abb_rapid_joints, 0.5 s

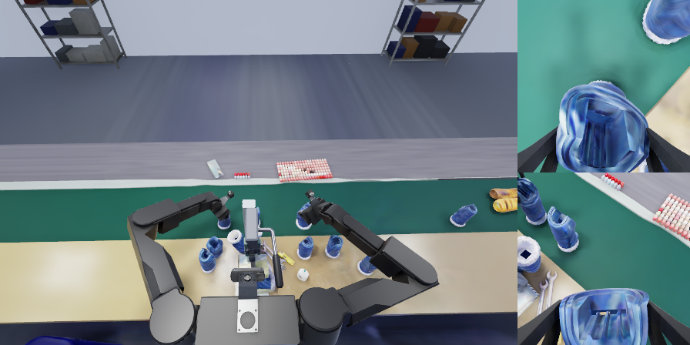R joints -70 71 70 -116 -83 -4 48, 440 -249 304, 56 44 -70, 64 -77 3, 67. L joints 85 -32 -111 76 89 -6 -51, 536 146 125, 16 -20 -97, -78 -62 0, 68. Camera -115 -26 1227, 64 -2 -77, -3 -100 0
T_ROB_R: MoveAbsJ [-70.4,70.5,70.3,-116.0,-82.8,-4.3,48.1], vmax, fine, tool0;
T_ROB_R: g_MoveTo 67.0;
T_ROB_L: MoveAbsJ [85.5,-32.1,-111.1,76.3,89.4,-6.2,-51.3], vmax, fine, tool0;
T_ROB_L: g_MoveTo 67.9;

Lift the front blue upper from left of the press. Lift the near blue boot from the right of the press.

T_ROB_R: MoveAbsJ [-65.0,52.1,72.3,-84.8,-71.3,28.7,39.1], vmax, fine, tool0;
T_ROB_R: g_MoveTo 26.3;
T_ROB_L: g_MoveTo 27.6;
